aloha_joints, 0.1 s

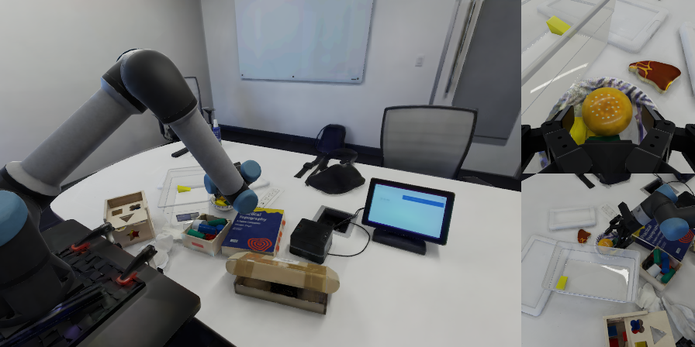R joints -207 -35 99 -150 -43 -96, 681 11 61, 28 68 -68, 92 -39 0, 77. Camera -59 -619 656, 76 46 -47, 50 -86 -3
[-3.607, -0.610, 1.735, -2.623, -0.746, -1.672, 0.90]

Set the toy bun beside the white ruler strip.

[-3.594, -0.591, 1.728, -2.645, -0.746, -1.655, 0.90]
